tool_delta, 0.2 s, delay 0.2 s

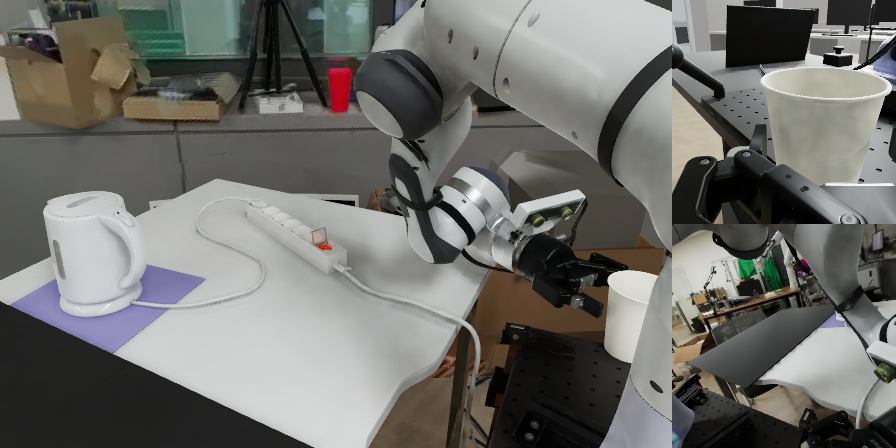R 407 428 664, 49 2 -87, -87 1 -49, 88. Camera 529, 0 42 91, 100 0 0

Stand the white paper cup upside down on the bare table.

R501497521502499499500
